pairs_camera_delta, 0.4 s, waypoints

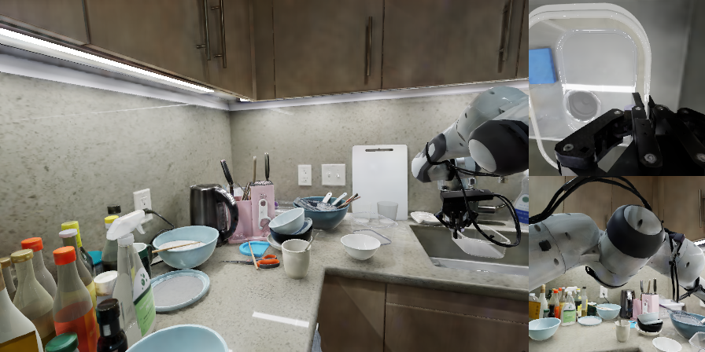R 694 212 922, 16 98 10, -94 12 33, 7. Camera 585, -4 -99 -16

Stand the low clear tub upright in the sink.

position x=+5 y=+94 z=+13 rotation rx=+0.1 ry=+0.0 rz=-0.3 grip=-7
